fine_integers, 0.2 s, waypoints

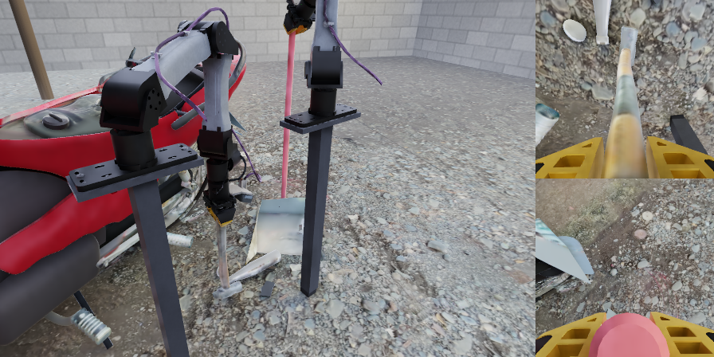R 404 -490 778, 71 -8 -70, -13 -99 -2, 23. L 155 -6 305, -2 3 -100, -100 4 2, 22. Camera -531 367 853, 69 -55 -47, -62 -78 0
40356,-49050,77766,28588,-2065,12103,2322,15537,-566,30533,-21768,22622,552,2211

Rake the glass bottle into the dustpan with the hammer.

42016,-48949,77460,28611,-2187,11794,0,15008,-5056,32632,-21903,22574,627,0
